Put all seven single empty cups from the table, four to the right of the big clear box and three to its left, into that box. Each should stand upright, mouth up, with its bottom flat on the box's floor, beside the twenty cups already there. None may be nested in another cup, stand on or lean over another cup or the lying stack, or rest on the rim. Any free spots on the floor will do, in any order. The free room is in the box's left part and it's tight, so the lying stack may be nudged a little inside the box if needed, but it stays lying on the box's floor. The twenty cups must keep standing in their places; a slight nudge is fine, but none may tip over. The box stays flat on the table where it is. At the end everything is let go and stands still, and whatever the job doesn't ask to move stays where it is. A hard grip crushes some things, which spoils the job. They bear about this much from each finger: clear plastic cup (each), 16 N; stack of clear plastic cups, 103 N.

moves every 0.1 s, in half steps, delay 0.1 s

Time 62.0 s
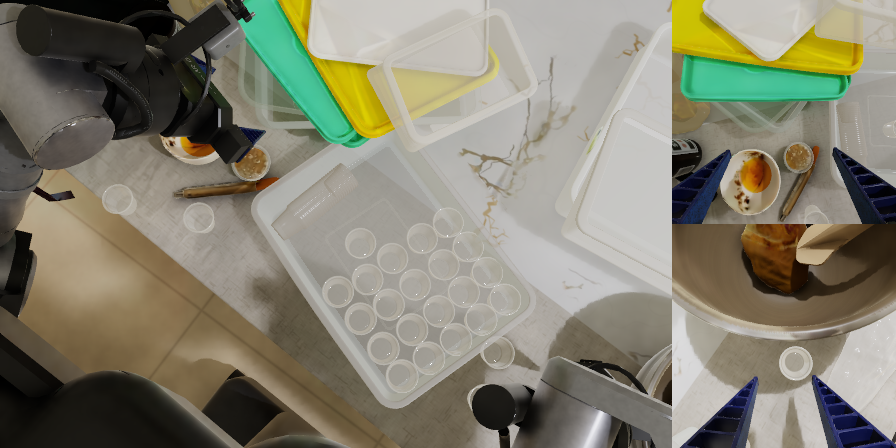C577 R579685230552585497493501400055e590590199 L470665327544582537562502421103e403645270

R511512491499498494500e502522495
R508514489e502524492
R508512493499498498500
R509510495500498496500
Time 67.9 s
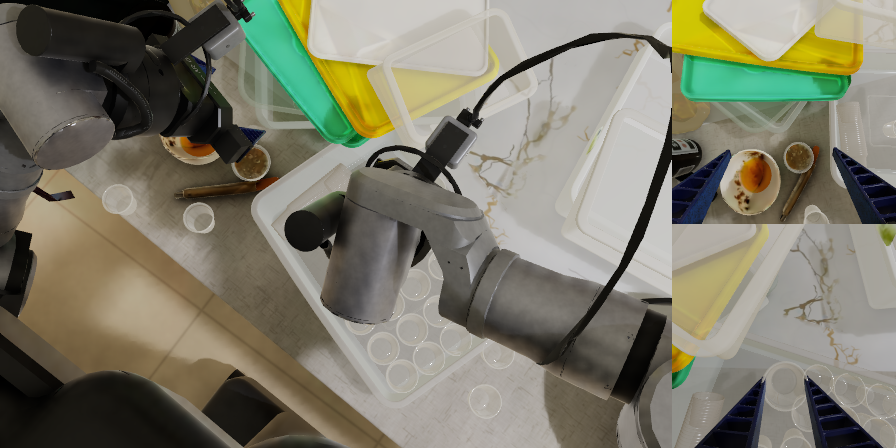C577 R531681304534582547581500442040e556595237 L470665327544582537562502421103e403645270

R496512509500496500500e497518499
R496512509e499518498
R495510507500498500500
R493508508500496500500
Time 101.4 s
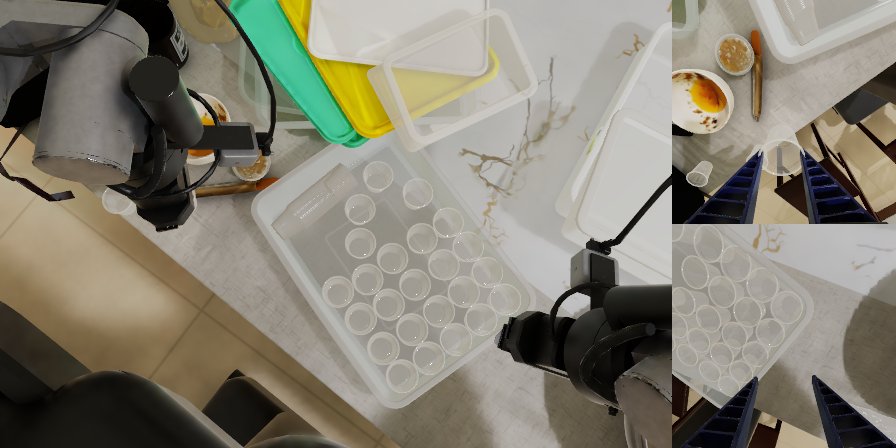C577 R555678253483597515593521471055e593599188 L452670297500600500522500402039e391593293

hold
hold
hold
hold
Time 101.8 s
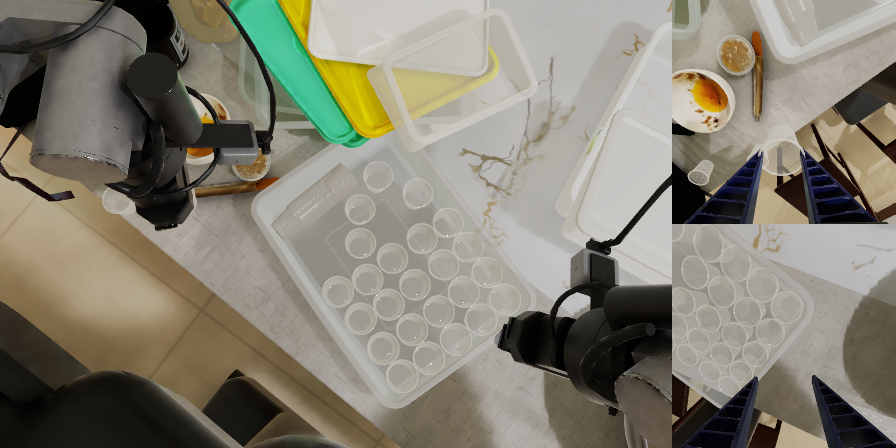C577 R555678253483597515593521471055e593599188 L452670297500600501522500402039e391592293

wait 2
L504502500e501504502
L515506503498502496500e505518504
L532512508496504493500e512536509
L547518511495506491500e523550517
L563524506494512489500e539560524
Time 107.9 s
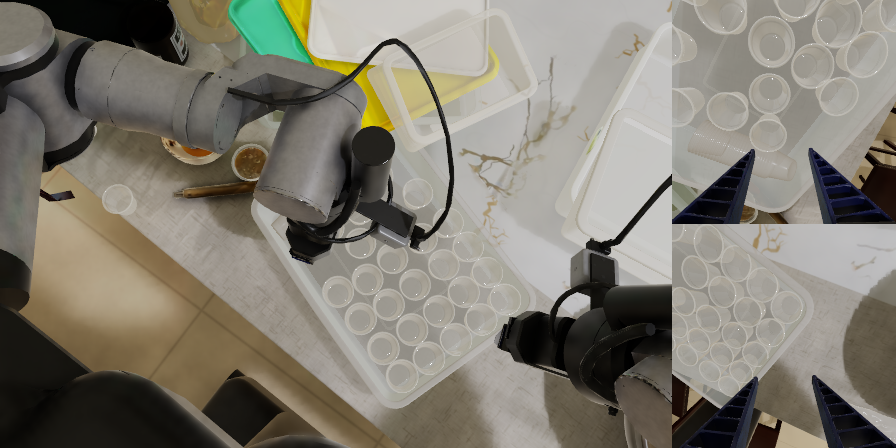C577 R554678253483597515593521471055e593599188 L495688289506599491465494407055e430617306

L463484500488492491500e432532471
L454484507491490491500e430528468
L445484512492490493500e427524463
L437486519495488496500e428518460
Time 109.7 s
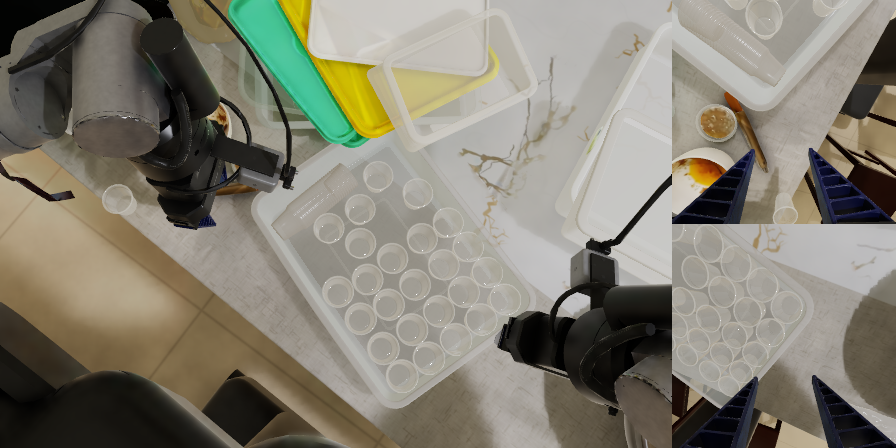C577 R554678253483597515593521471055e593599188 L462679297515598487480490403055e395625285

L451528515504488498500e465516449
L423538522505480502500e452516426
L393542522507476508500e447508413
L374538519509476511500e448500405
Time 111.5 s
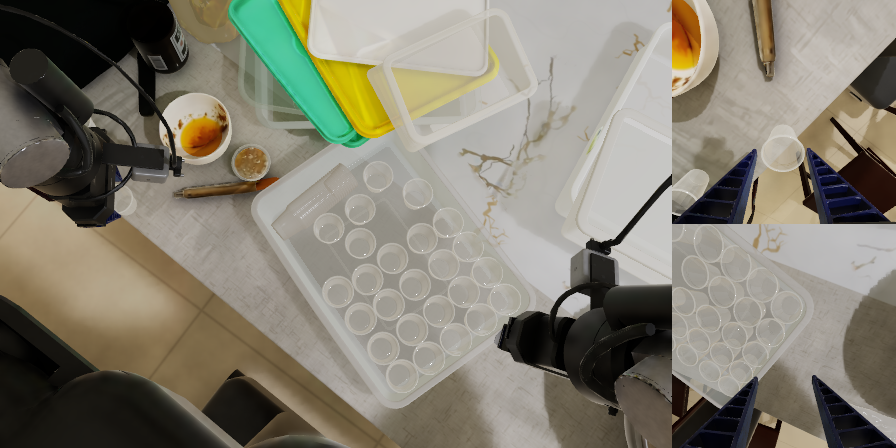C577 R554678253483597515593521471055e593599188 L423696304506600500504500400051e377622257

L497514499
L497510499500500500490e496490505
L500504500500500500495e496490505
L496502497498500501493
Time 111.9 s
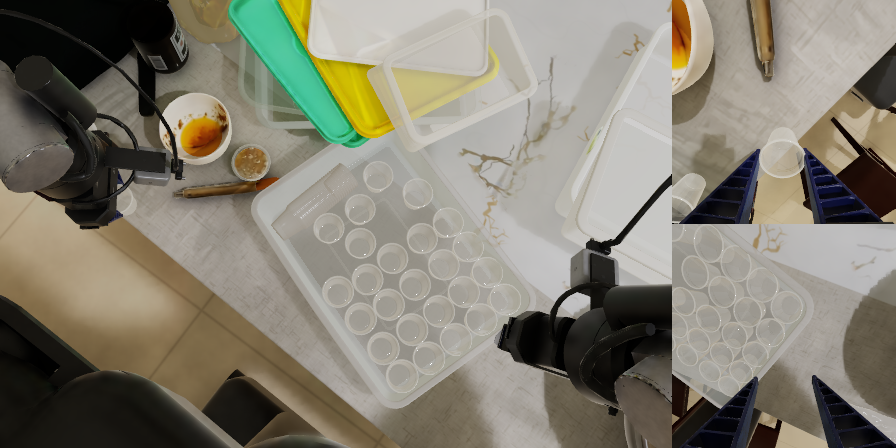C577 R554678253483597515593521471055e593599188 L423698304506600501504501400043e377622257

L499502498498500501495
hold
hold
hold
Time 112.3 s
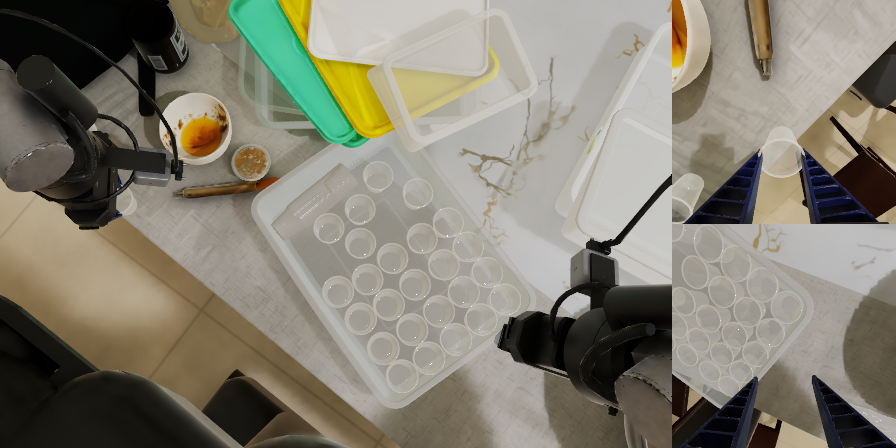C577 R554678253483597515593521471055e593599188 L423698303506600500504500400039e377621258

hold
L498488501
L498476501
L500470500
L502470499
L500470500e489468509
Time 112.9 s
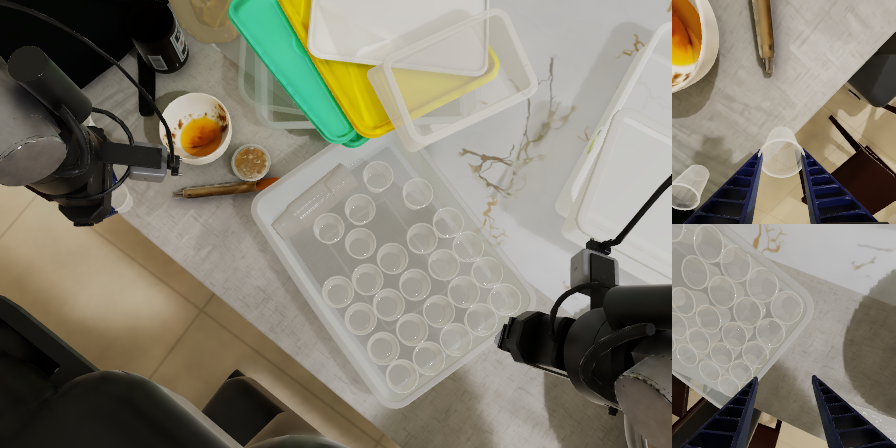C577 R554678253483597515593521471055e593599188 L423694304505600500505500400039e376619259

L500470500e487462509
L497472499
L500484500
L500494500
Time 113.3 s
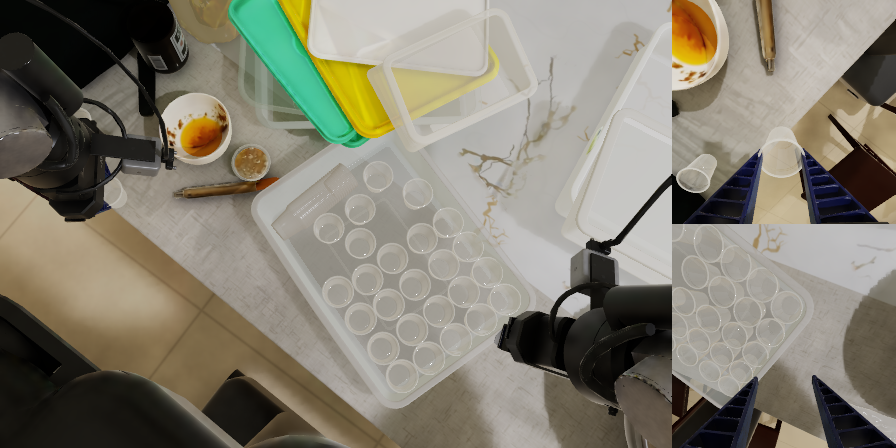C577 R554678253483597515593521471055e593599188 L423688304505600500504500400039e375614260

hold
hold
L510498497499500498500e501502502
L537494493497498495500e509510516
L570488491494498489500e519518535
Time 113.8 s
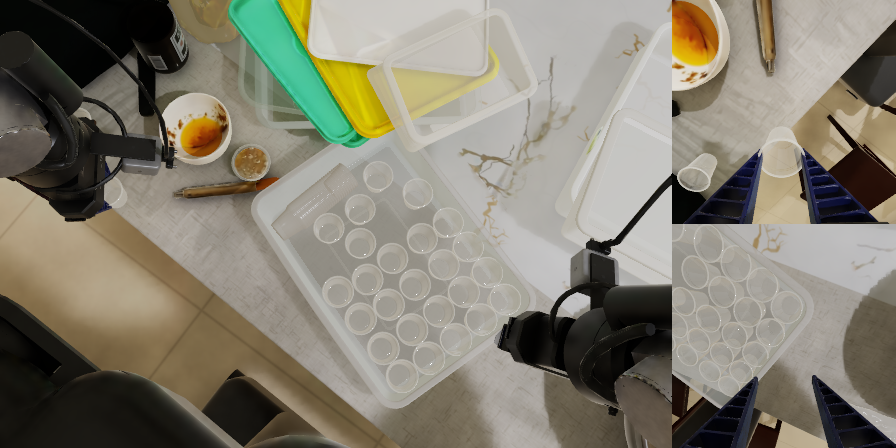C577 R554678253483597515593521471055e593599188 L424687303506600499506499400039e375615262

L595480486493500488500e528522551
L604474481493500488500e537522562
L606466476492500490500e542516568
L596460472493500495500e549510571
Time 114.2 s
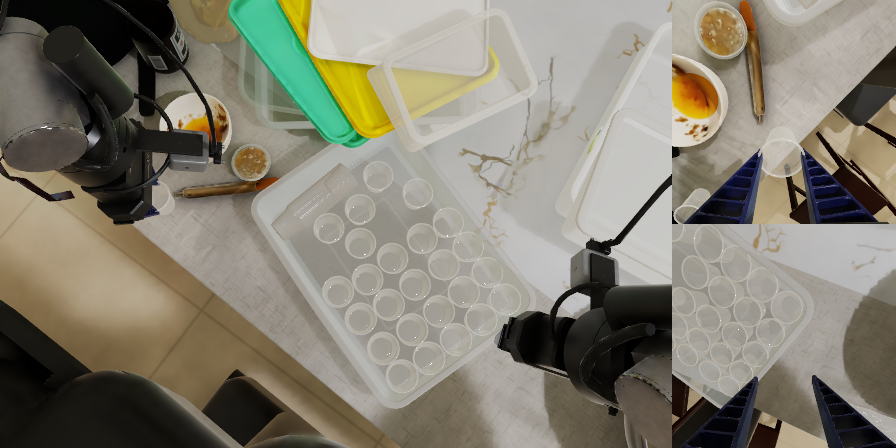C577 R554678253483597515593521471055e593599188 L443683300514599494508493401039e381618272

L583456472495502496500e549504569
L566460475497502499500e546498559
L548464480e542492552
L532472484499502503500e533492539
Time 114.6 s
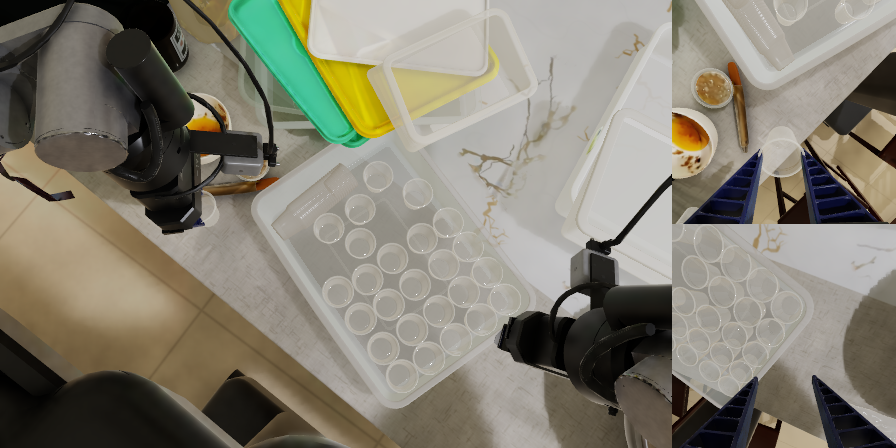C577 R554678253483597515593521471055e593599188 L459675294515598490509489401039e390619285

L518484490e521494525
L508494498e508496510
hold
hold
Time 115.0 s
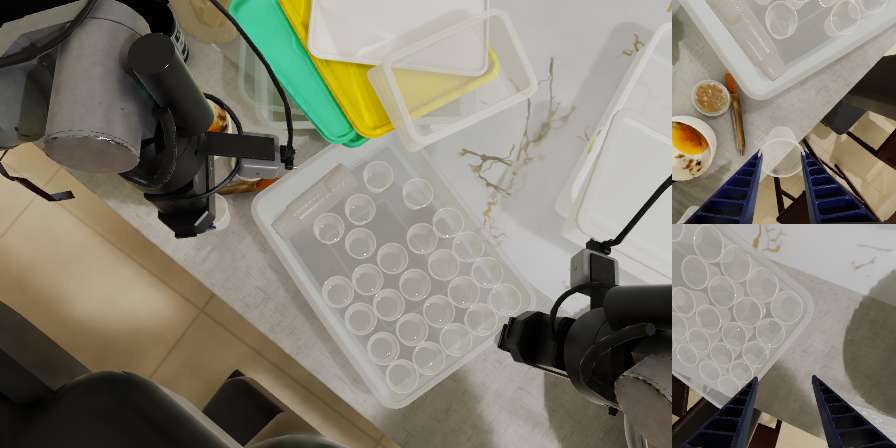C577 R554678253483597515593521471055e593599188 L462672292514598490509488401039e394618289

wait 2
L505500497e504500503
L515504494500498500500e512504509
L531508490497496499500e525510516
L549512485497494499500e540516523
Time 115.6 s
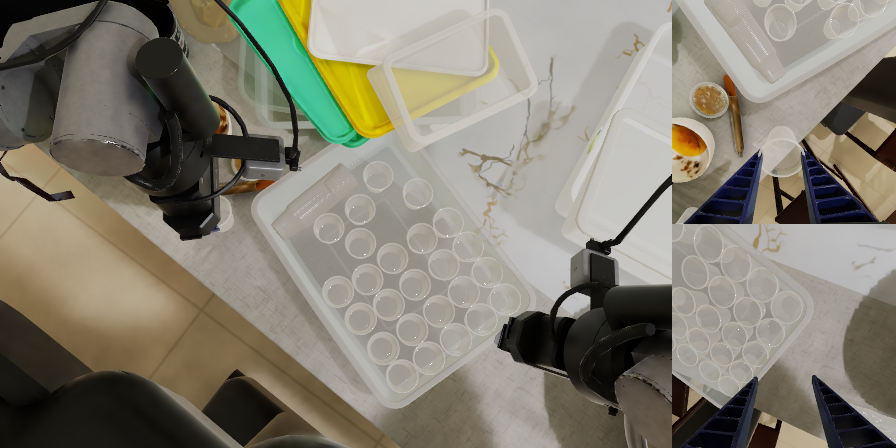C577 R554678253483597515593521471055e593599188 L464673291514598489510488401039e396618291

L558514482497492499500e551516531
L564516476498494501500e560514533
L564516476499494503500e569508535
L563516474502496504500e574502535
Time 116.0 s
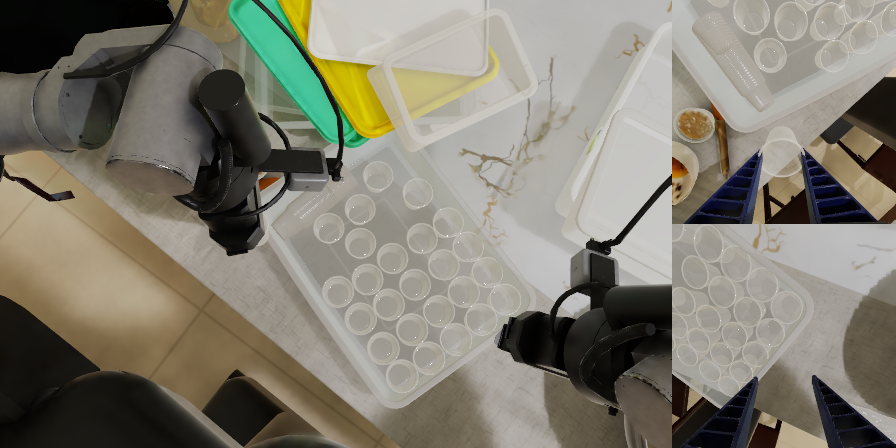C577 R554678253483597515593521471055e593599188 L476676287514598489516486402039e407621297

L558516477506496506500e578496534
L552514478507498508500e579490532
L544512485509498509500e575486527
L535512490513498507500e564482522
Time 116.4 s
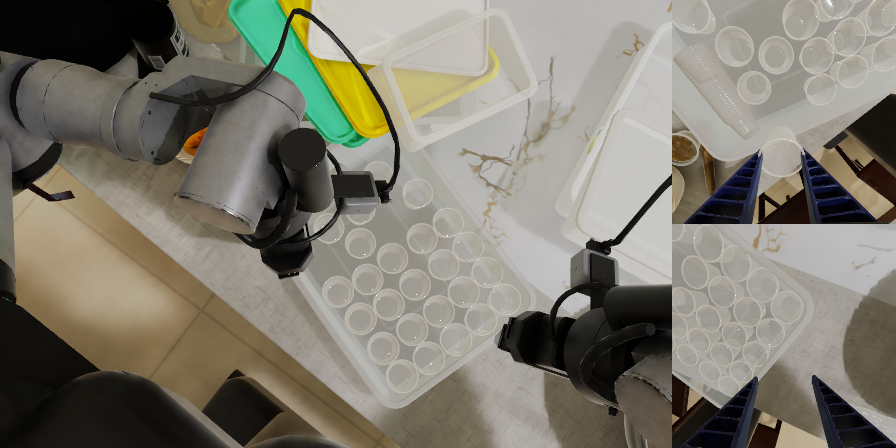C577 R554678253483597515593521471055e593599188 L487679283509599493521491403039e422620304

L527510494512498505500e553482517
L520506498509498504500e540486510
L512504500506500503500e526492506
L504502500e510498501
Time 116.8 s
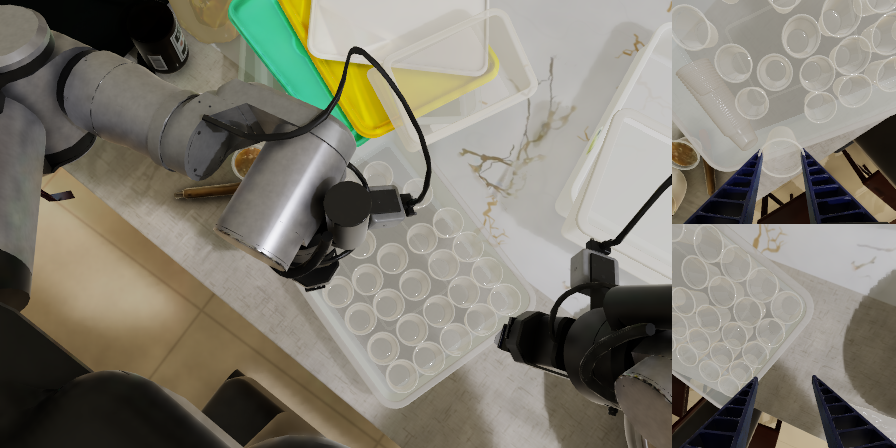C577 R554678253483597515593521471055e593599188 L492680282506600500523499403039e432617307

hold
hold
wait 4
L502512499
L503524501500498500500
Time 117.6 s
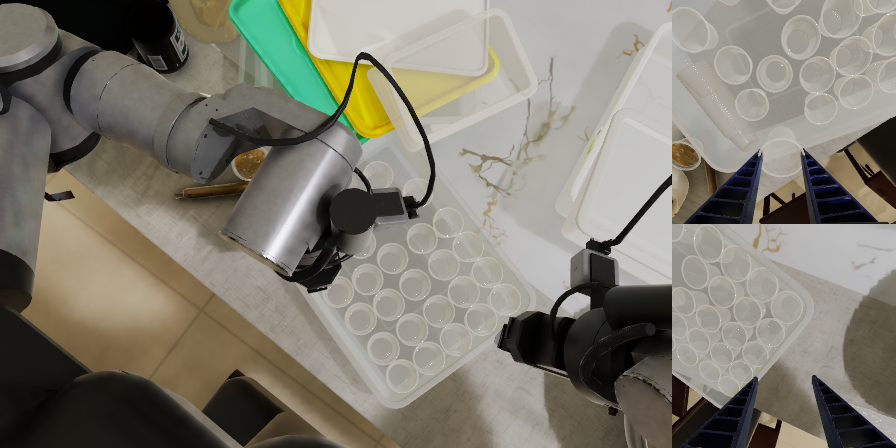C577 R554678253483597515593521471055e593599188 L492681282505600502522500403039e433616307

L498530496e496488505
L496530497e497482506
L496528505
L496528502
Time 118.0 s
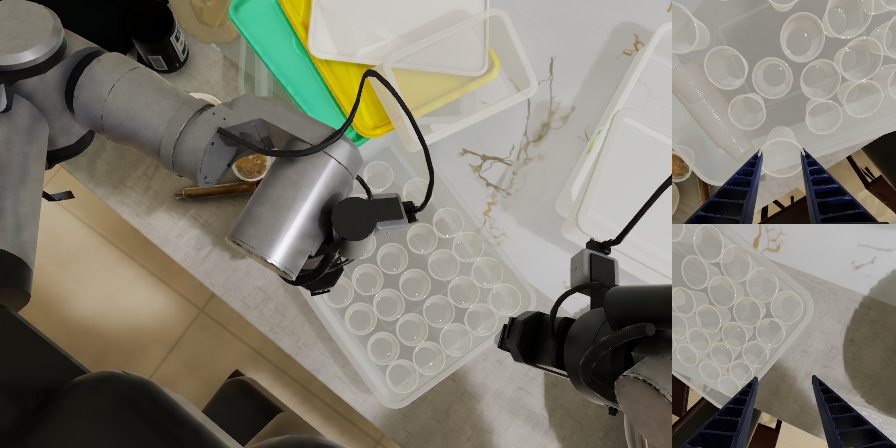C577 R554678253483597515593521471055e593599188 L493687282505600501523500403039e433616307

L496530497
L498530496
L498518496e499492503
L496516497e500488504
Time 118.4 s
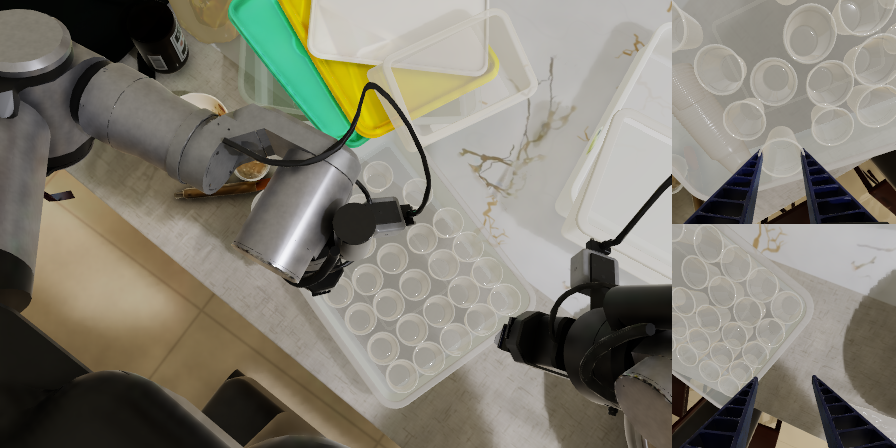C577 R554678253483597515593521471055e593599188 L493692282505600501523500403039e433618306

L497518504
L496522502
L497514499
L498510496
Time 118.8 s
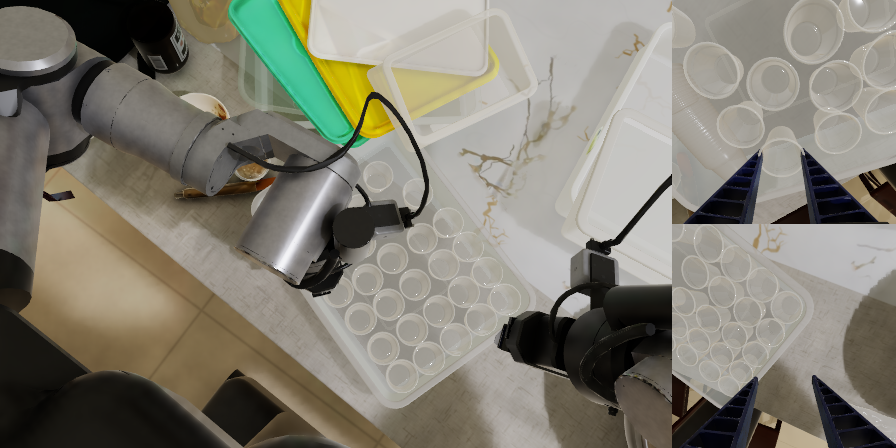C577 R554678253483597515593521471055e593599188 L493695282505600502523500403039e433617307

L499510498
L498508496500500500509
L498504496500500500509
L498502496497500499505
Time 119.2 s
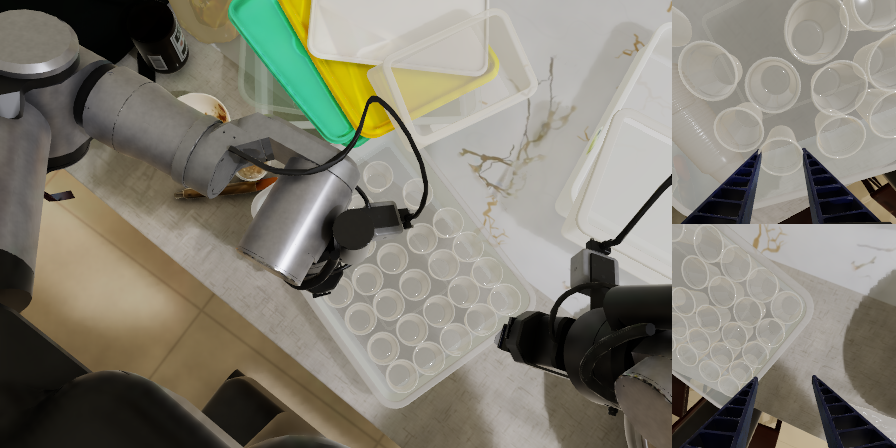C577 R554678253483597515593521471055e593599188 L493697282505600502524501403044e433618306

L498500496
L497488499
L497476499
L501470502
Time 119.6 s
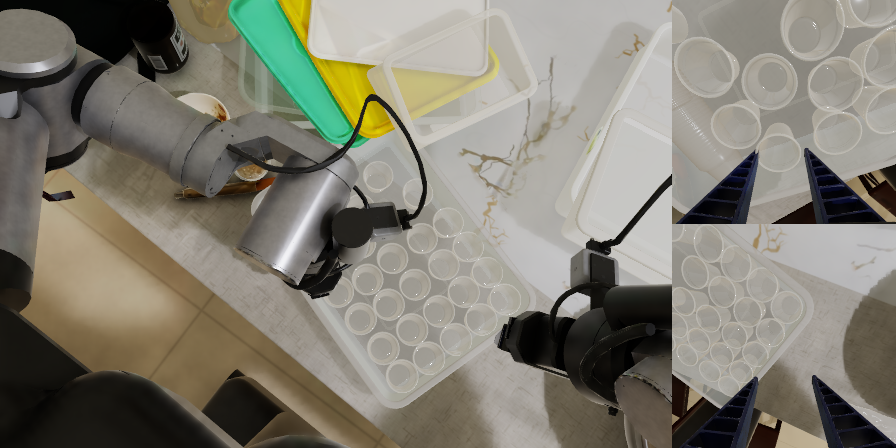C577 R554678253483597515593521471055e593599188 L492695281505600501524499403047e433617307

L501470502502500499509
L503470501502500499509
L503480501500500500505e504480507
L501492502e501484506
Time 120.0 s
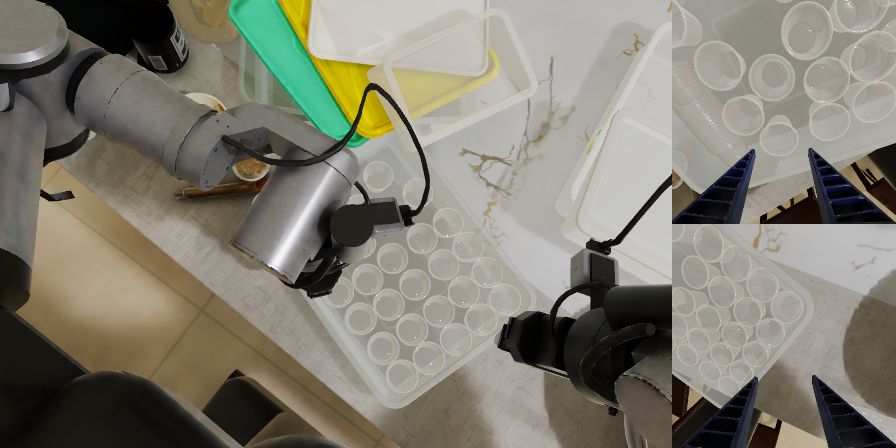C577 R554678253483597515593521471055e593599188 L492690281505600501524500403055e433615308

hold
hold
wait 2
L499498503e496500500
L498496508497496499500e487502498
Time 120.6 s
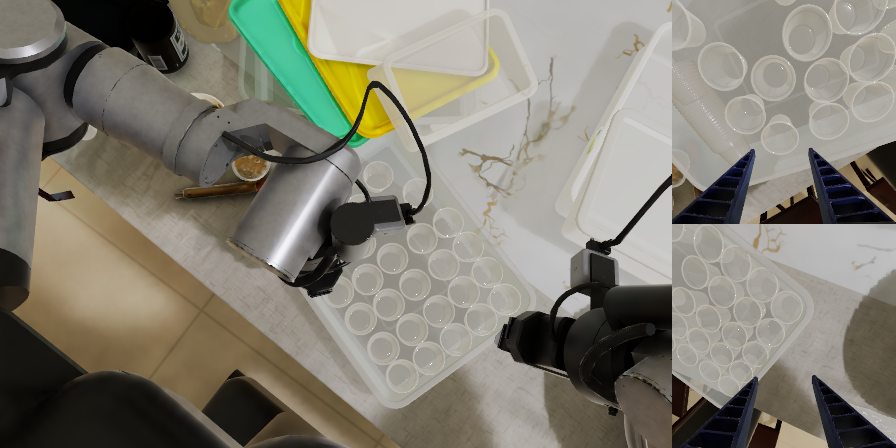C577 R554678253483597515593521471055e593599188 L492689282505600501524500403055e433613308

L492492518495490498500e473506497
L485490531495484498500e461510492
L477486540495480498500e453512489
L467482548493478499500e447510486
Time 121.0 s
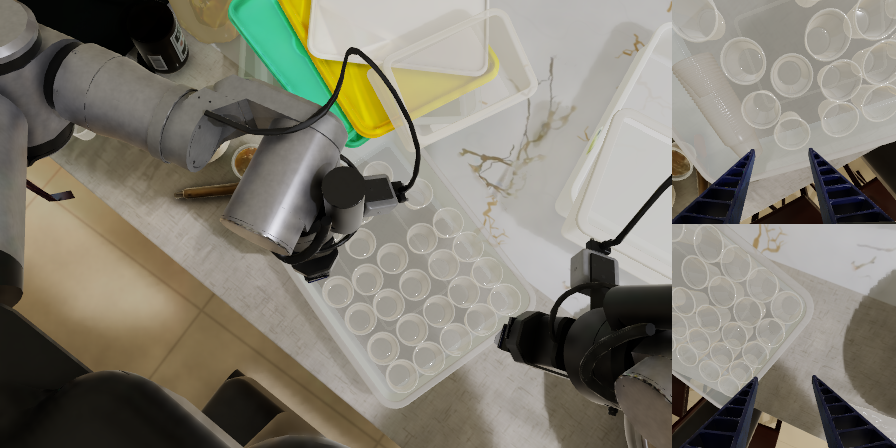C577 R554678253483597515593521471055e593599188 L490687286506600499531497405055e427614307

L458480555494476501500e441506484
L449478560494474501500e438502479
L439474563494474501500e435498477
L428472565496474502500e434494475
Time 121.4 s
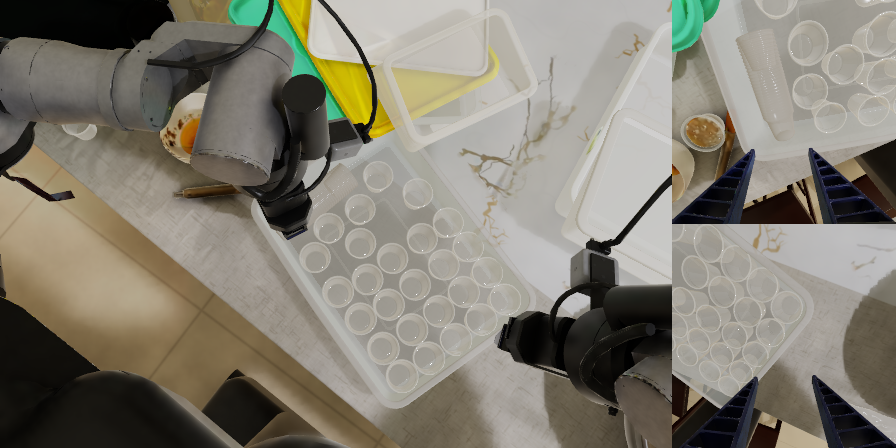C577 R554678253483597515593521471055e593599188 L481682297507600495547492412055e415615303

L422470561498476501500e434490472
L421466555498478501500e439484472
L422464550499480503500e447480474
L426466543500484504500e455480477
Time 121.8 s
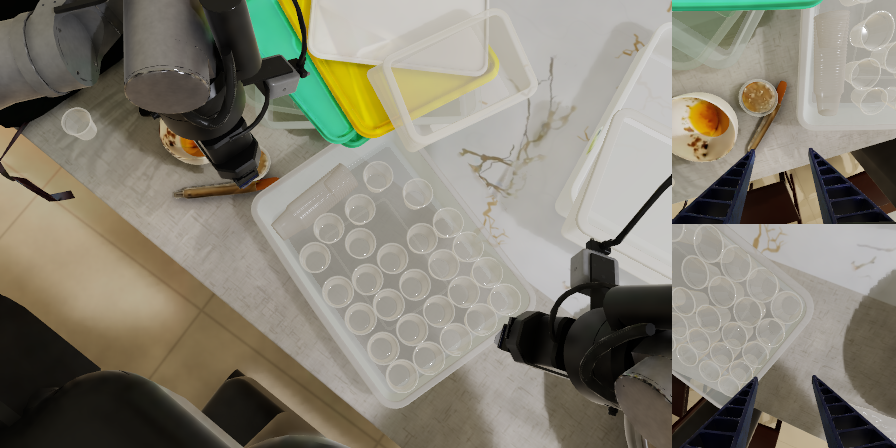C577 R554678253483597515593521471055e593599188 L465676309506600494560491421055e402612298

L434468534500486504500e463480479
L447472527501490502500e470482482
L461478520501494502500e476486486
L475488509e486492492
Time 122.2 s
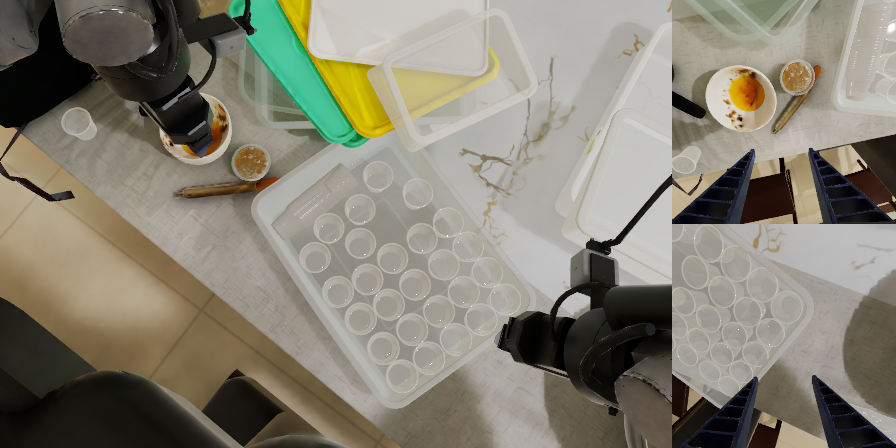C577 R554678253483597515593521471055e593599188 L453669316505600495567493426055e395608295

L490496503e494498497
L496500500
hold
hold
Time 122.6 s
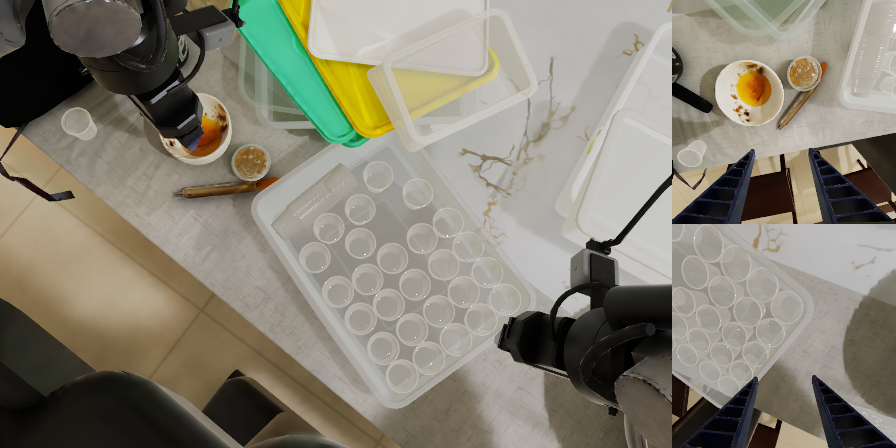C577 R554678253483597515593521471055e593599188 L451668317504600495568494427055e394608293

hold
L491510512501494497500e493508492
L467532543503482494500e481528474
L422564573506466490500e468550449
L360586577507454496500e454556425
L304594555506448506500e452546412
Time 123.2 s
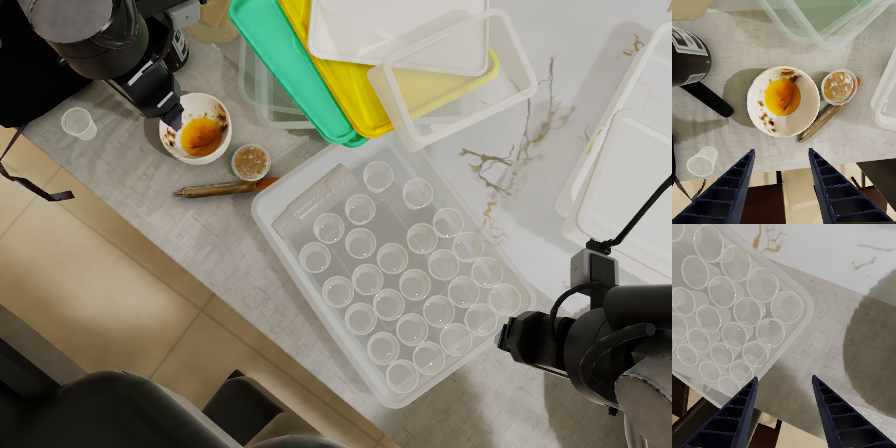C577 R554678253483597515593521471055e593599188 L439677328509600501578493438055e389614286

L296580524504452511500e456532417
L349550499501468511500e472518440
L438520495500486504500e488506475
L488504500
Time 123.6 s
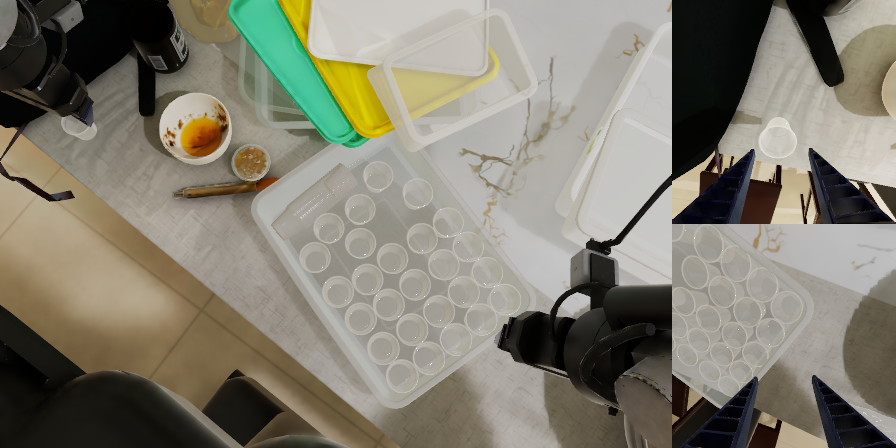C577 R554678253483597515593521471055e593599188 L406690333502600505592500461055e382620273

hold
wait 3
L502512499
L502524499
L501530497500500500495
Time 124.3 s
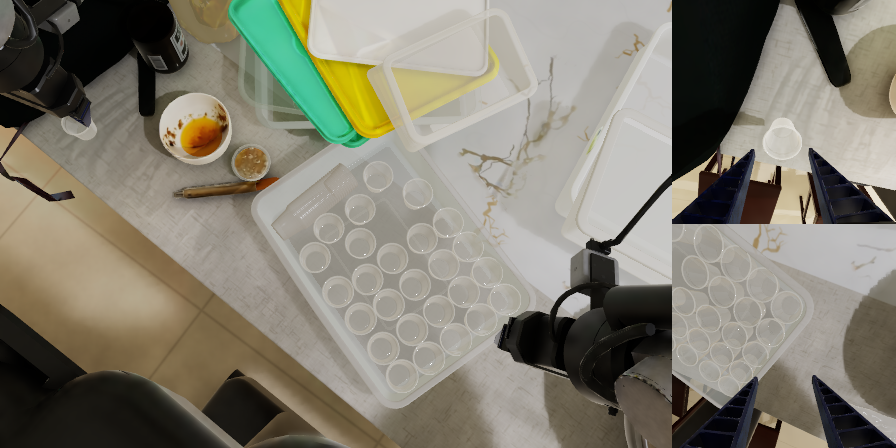C577 R554678253483597515593521471055e593599188 L405692333502600505593500462055e382620272

L501528502500502500495e498496501
L500518500500502500494e497490504
L496512497
L499512498
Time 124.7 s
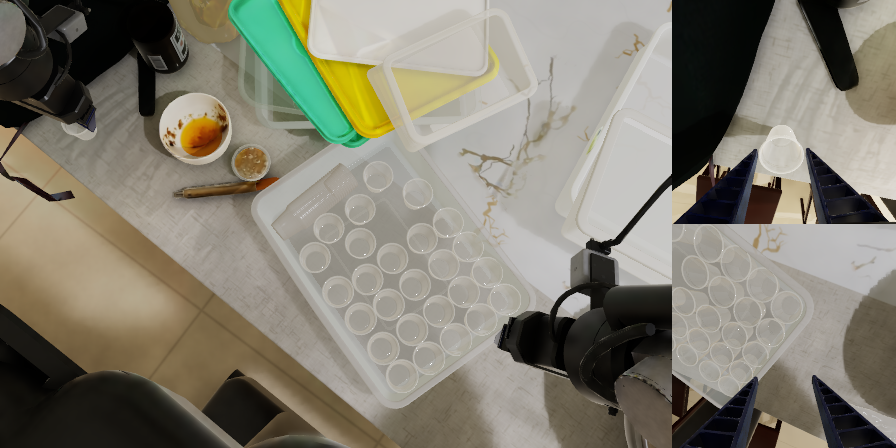C577 R554678253483597515593521471055e593599188 L406697333502600506592500461049e382621272

L500508500500498500490
L500504500500498500495
L500502500500500500493
L501502502500500500495
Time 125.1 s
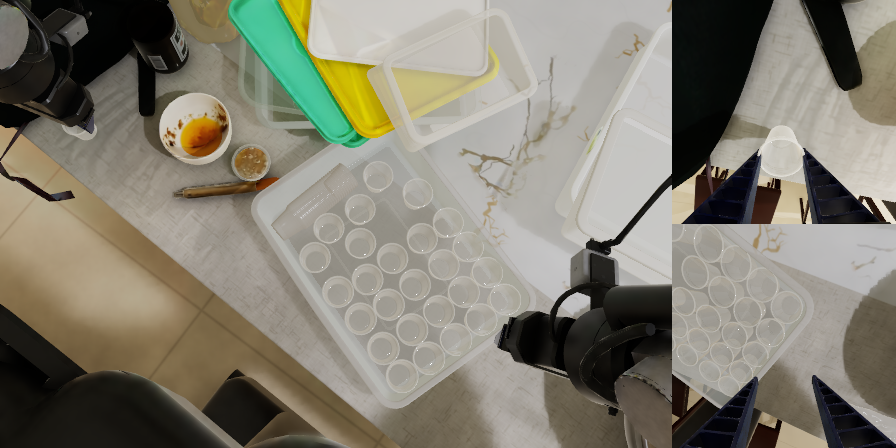C577 R554678253483597515593521471055e593599188 L405698333502600506592500462041e382621272

hold
hold
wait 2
L500488500
L499476498
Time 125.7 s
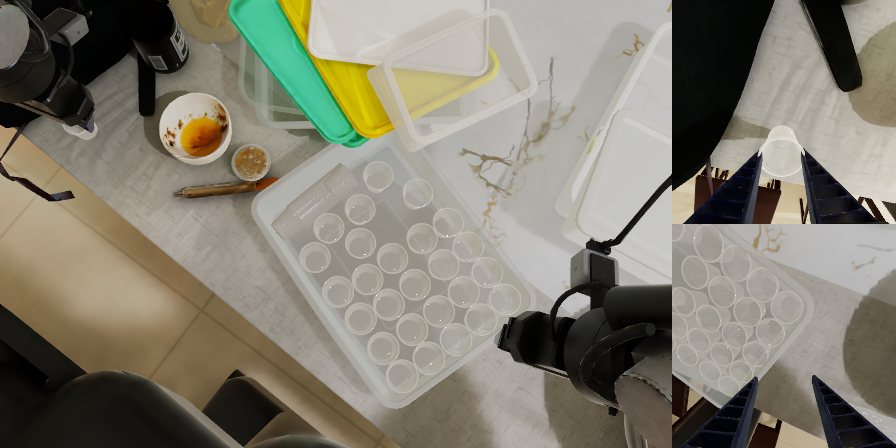C577 R554678253483597515593521471055e593599188 L406698333502600505592500462040e382621272

L500468500
L499468503
L499468503e489470506
L498468501e487466505
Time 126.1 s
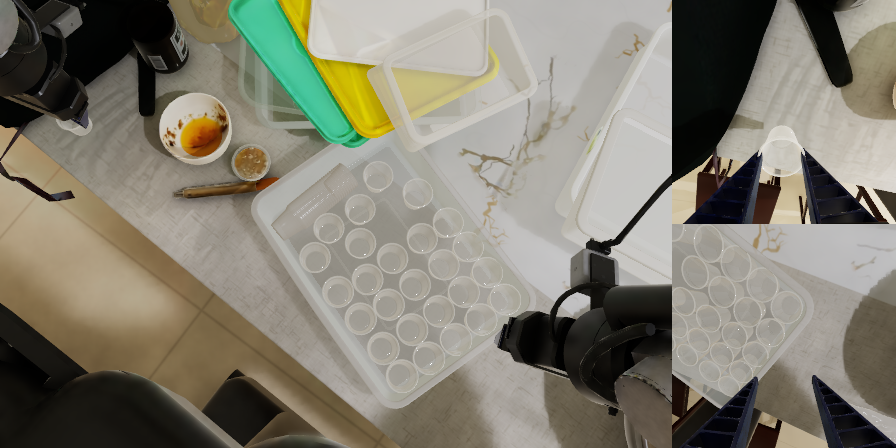C577 R554678253483597515593521471055e593599188 L406692333503600505593500462040e381619272

L498468501
L500482500
L500492500
hold
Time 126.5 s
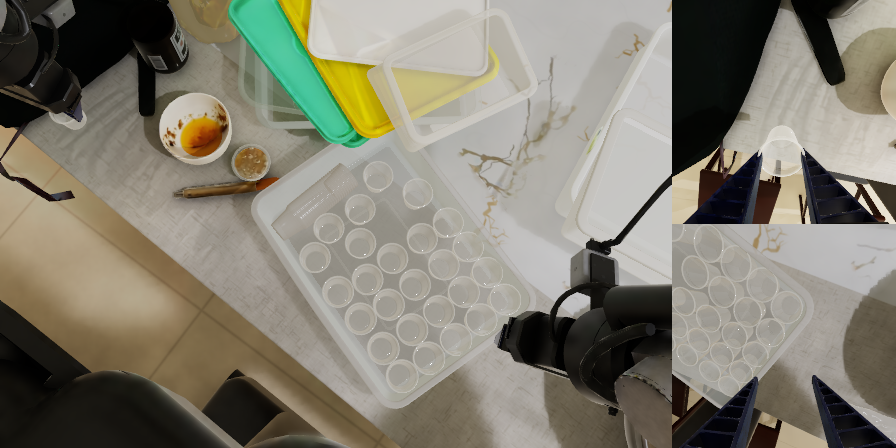C577 R554678253483597515593521471055e593599188 L406688333502600506592500462040e380615273

hold
hold
L519494501498502496500e504500507
L569484501497510490500e514502525
L627468498495518482500e529502544
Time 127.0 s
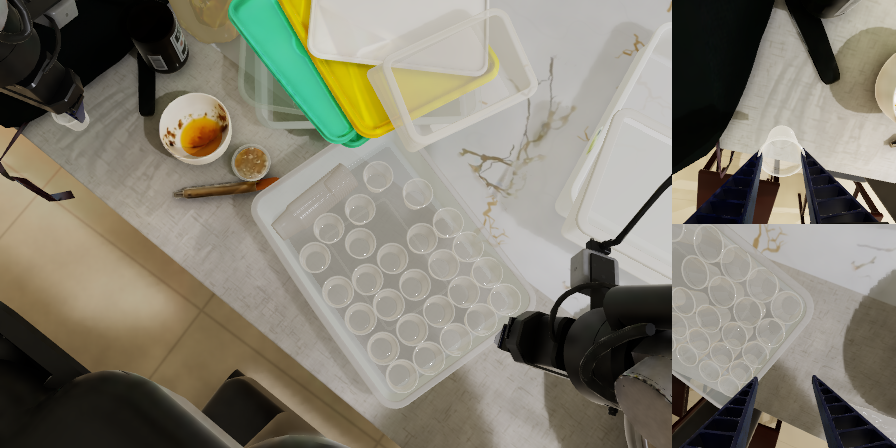C577 R554678253483597515593521471055e593599188 L409687333504600504592498461040e381614275

L668448490492528477500e540500560
L676430476490532478500e549494569
L664418462490536482500e554486569
L639416453493536488500e553478562
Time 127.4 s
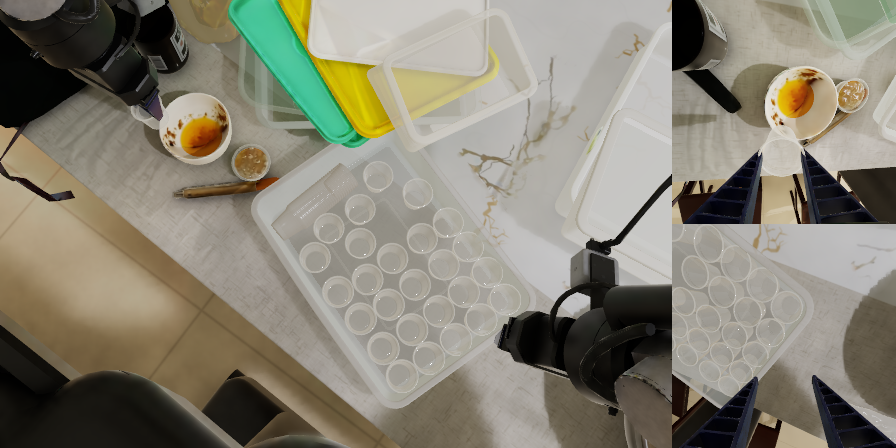C577 R554678253483597515593521471055e593599188 L442676328519598494581481445040e389614286

L605424451496532493500e547474552
L570440457496526497500e537476539
L538462474500516500500e522484524
L514484492e509492509
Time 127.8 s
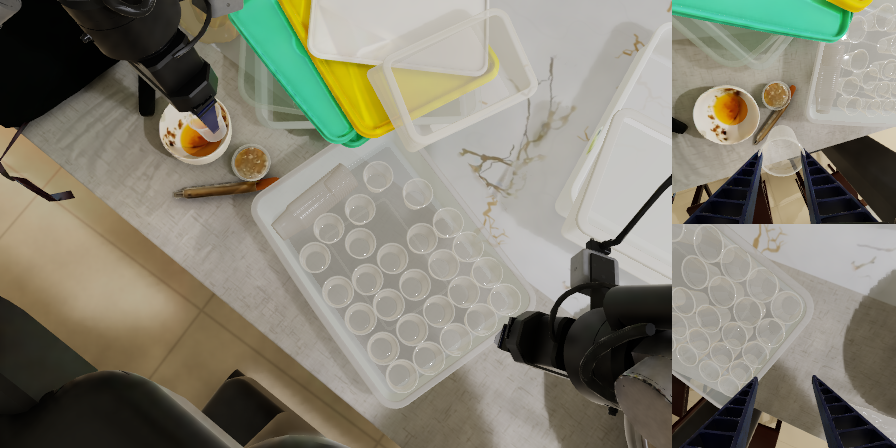C577 R554678253483597515593521471055e593599188 L462662319522597486568475431040e397610295

L504496498
hold
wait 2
L506504499e506504503
L525518495497502499500e521518509
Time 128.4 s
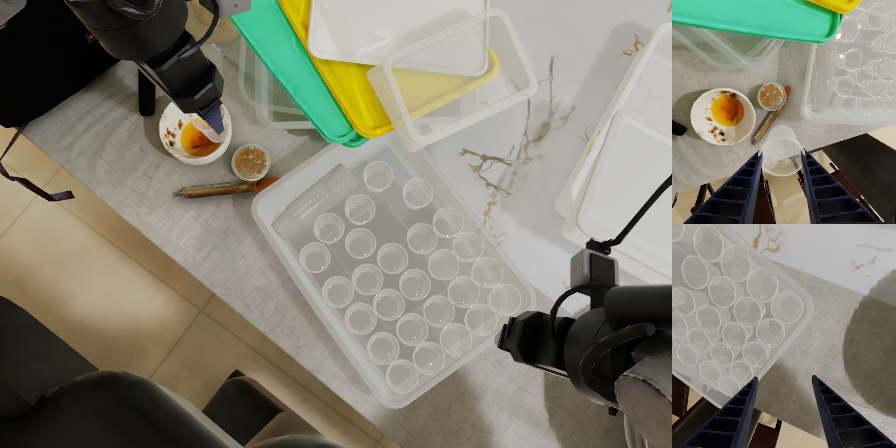C577 R554678253483597515593521471055e593599188 L463661318522597486566475430040e399610297

L553536489495508498500e544536517
L581550481495512498500e568546524
L606556469498518501500e590550526
L624556459502526504500e613544527
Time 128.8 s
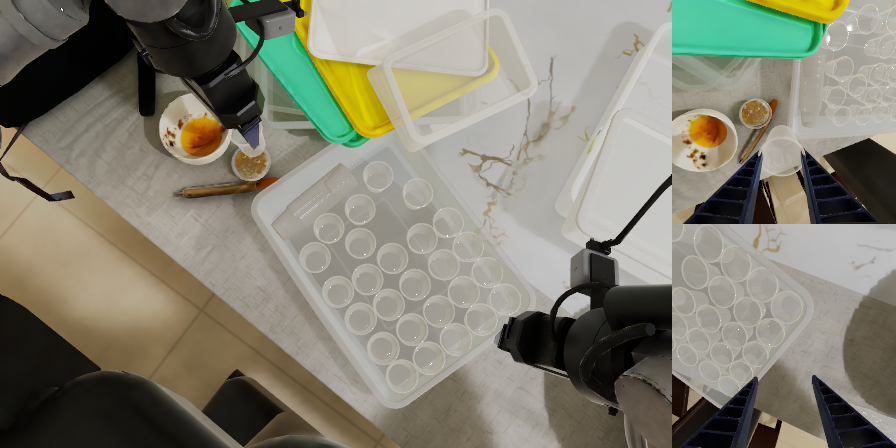C577 R554678253483597515593521471055e593599188 L475669315521596483562473426040e410616300

L634548449507534505500e629534522
L634538444513538507500e637520516
L626526442518538508500e636504507
L609518449525536509500e625492499
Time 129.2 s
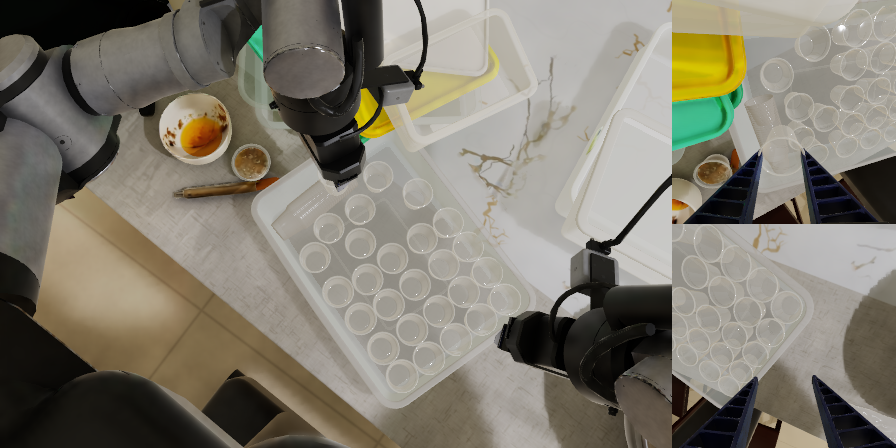C577 R554678253483597515593521471055e593599188 L503679304512598486543482412040e435623304

L590510460527534508500e608486493
L566504470522526506500e582484491
L539500483514514504500e549488494
L514500497505506502500e519496497
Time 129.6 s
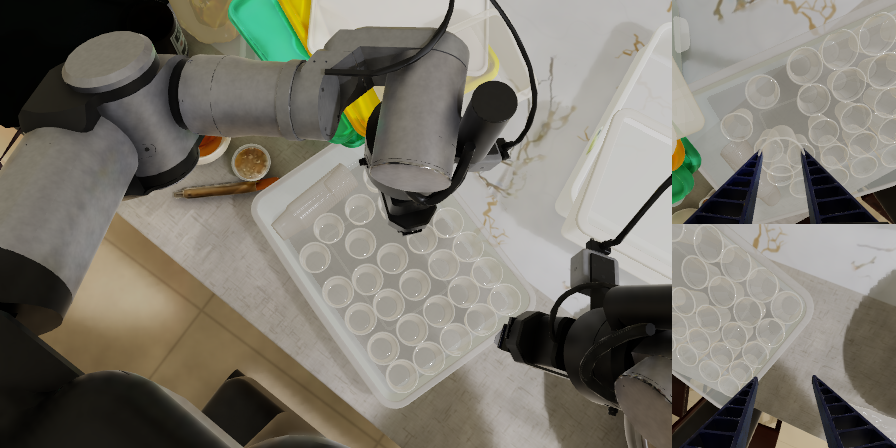C577 R554678253483597515593521471055e593599188 L519681297506600500523499403040e455621303

hold
hold
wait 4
L499512498
L497524499
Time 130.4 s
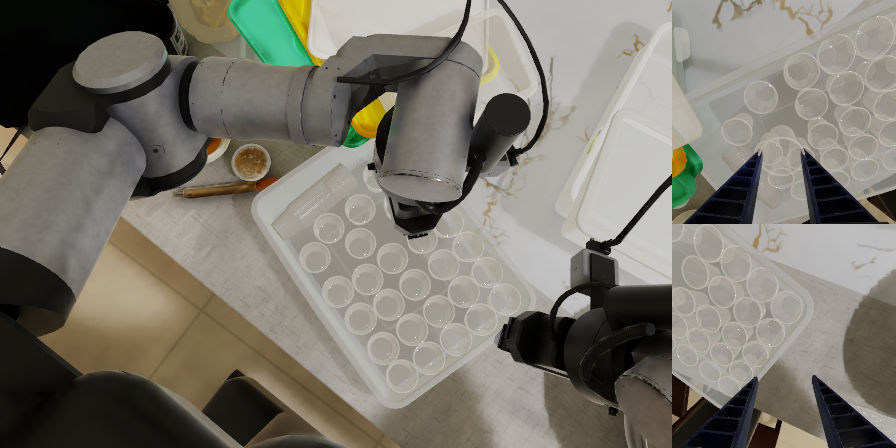C577 R554678253483597515593521471055e593599188 L520681297506600502522500402040e457620303

L495530498
L496530497e492482511
L499530498e493476513
L498528508
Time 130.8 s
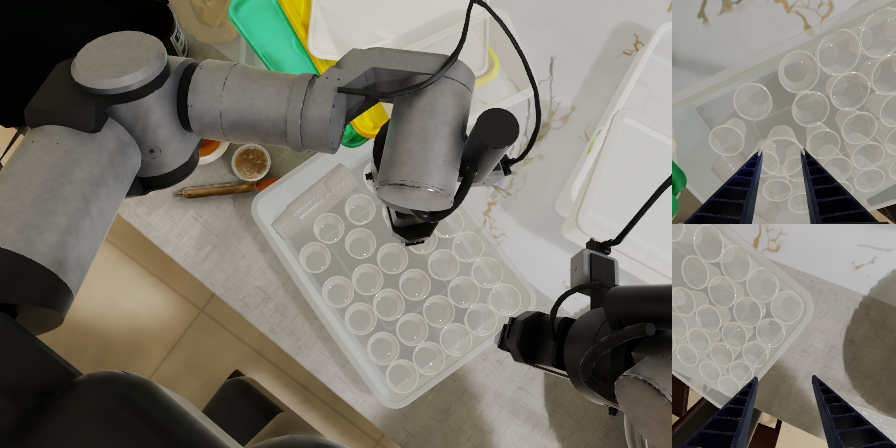C577 R554678253483597515593521471055e593599188 L520687296506600501522499402040e455621303

L496528502
L497528499
L499518498e498490505
L499518498e498488505
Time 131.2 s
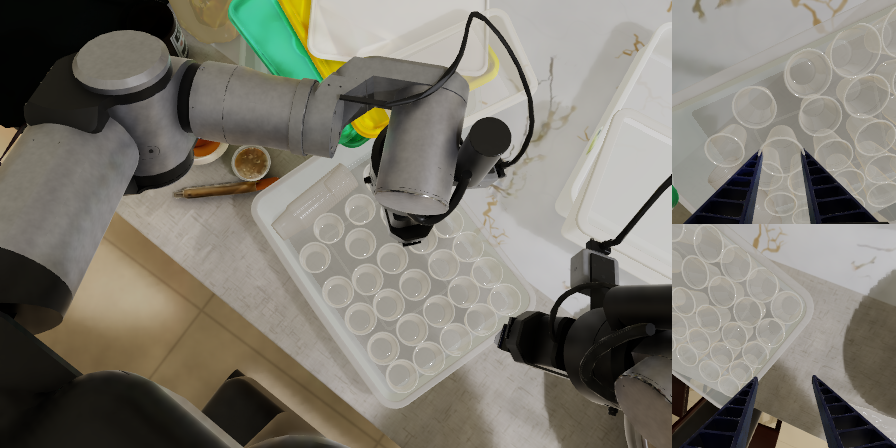C577 R554678253483597515593521471055e593599188 L520692296506600501522500402040e455620303

L498518505
L497520504
L497514499
L497510499
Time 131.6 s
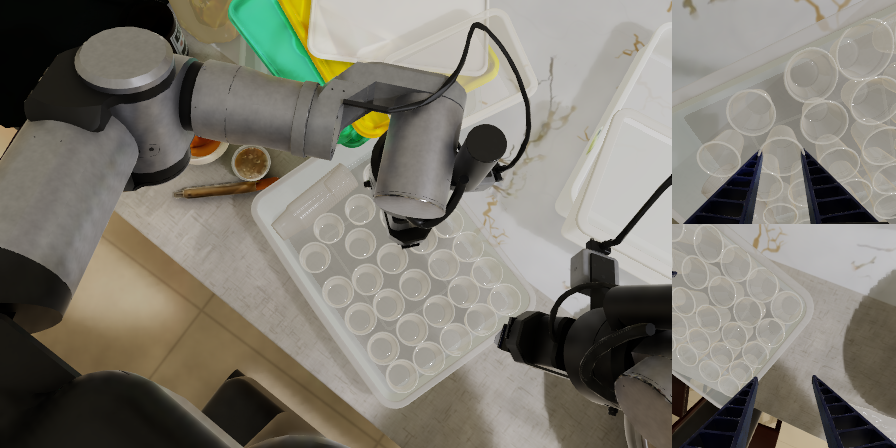C577 R554678253483597515593521471055e593599188 L520695297506600501522500402040e455620303

L499510498
L499508498500500500509
L499504498500500500509
L500502500500500500505
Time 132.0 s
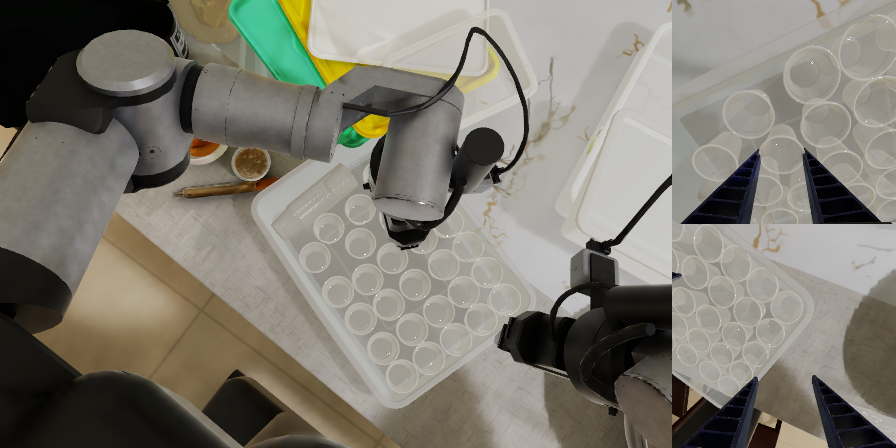C577 R554678253483597515593521471055e593599188 L520697297506600501522500402045e455620303

hold
L499490498e499484507
L499476498e499476510
L500468504
